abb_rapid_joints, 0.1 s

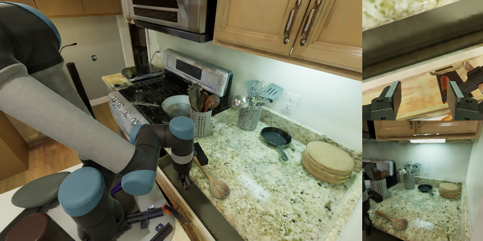R joints -218 -102 148 -138 -90 -20, 308 -68 66, 1 -1 -100, -30 -95 0, 44. Camera 72 -381 664, 47 65 -59, 81 -59 0
MoveAbsJ [-217.7,-101.5,148.4,-137.6,-90.0,-19.9], vmax, fine, tool0;
g_MoveTo 43.9;

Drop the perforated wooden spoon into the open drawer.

MoveAbsJ [-215.1,-103.4,145.9,-133.2,-90.1,-13.1], vmax, fine, tool0;
g_MoveTo 44.7;
